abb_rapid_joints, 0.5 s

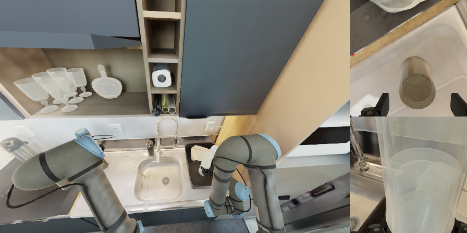R joints -87 -139 -147 73 108 -11, 483 -288 209, 80 34 -50, 39 -92 0, 66. L joints -53 -137 -82 -54 90 -23, 645 587 140, 0 -1 -100, 87 -50 0, 78. Camera 51 4 1042, 78 -8 -62, -8 -100 3
T_ROB_R: MoveAbsJ [-87.3,-139.0,-147.2,72.8,108.0,-11.0], vmax, fine, tool0;
T_ROB_R: g_MoveTo 65.7;
T_ROB_L: MoveAbsJ [-52.7,-136.5,-81.6,-53.7,90.1,-22.6], vmax, fine, tool0;
T_ROB_L: g_MoveTo 78.2;

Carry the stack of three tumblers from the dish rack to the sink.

T_ROB_R: MoveAbsJ [-87.2,-135.7,-147.9,70.5,108.3,-11.1], vmax, fine, tool0;
T_ROB_R: g_MoveTo 25.2;
T_ROB_L: g_MoveTo 78.3;
